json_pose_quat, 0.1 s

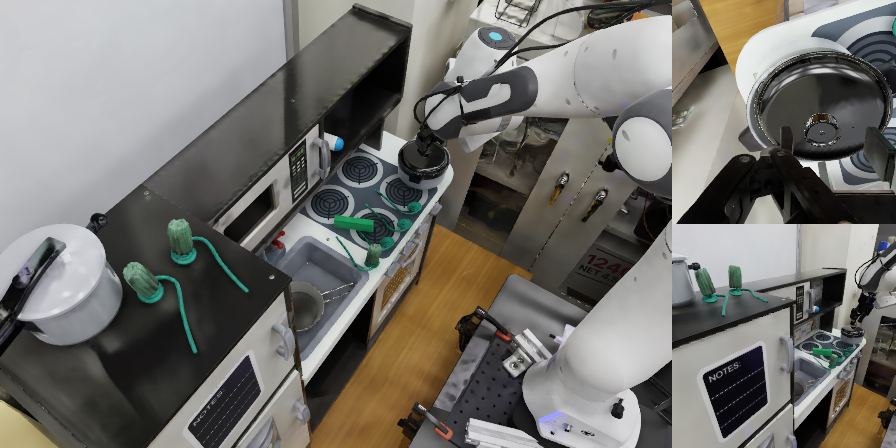R 470 -327 115, 24 -9 -97, 35 94 0, 56. Camera 215 506 964, 31 -50 -81, -85 -53 0
{"arm": {"position": [0.470, -0.327, 0.115], "rotation": [0.128, 0.177, 0.976, -0.024], "gripper": 0.056}}

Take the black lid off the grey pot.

{"arm": {"position": [0.480, -0.331, 0.101], "rotation": [0.139, 0.175, 0.974, -0.026]}}
